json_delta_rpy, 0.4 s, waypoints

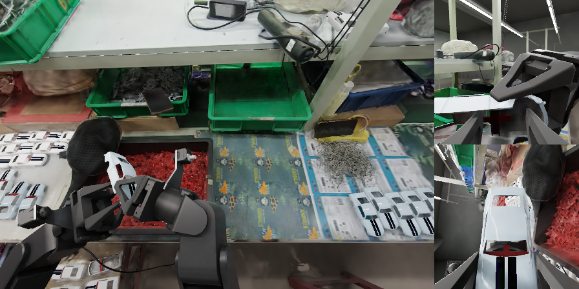R 595 -90 289, 38 90 -20, 15 -27 -95, 51. L 587 -76 289, 45 -82 35, -88 -48 0, 40. Camera 484 -276 634, 52 3 -85, 0 -100 -4

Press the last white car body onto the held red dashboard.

{"right": {"grip": 0.38}, "left": {"position": {"x": -0.9, "y": 8.1, "z": -6.7}, "rotation": {"roll": -0.2, "pitch": 1.0, "yaw": 0.9}, "grip": 0.42}}
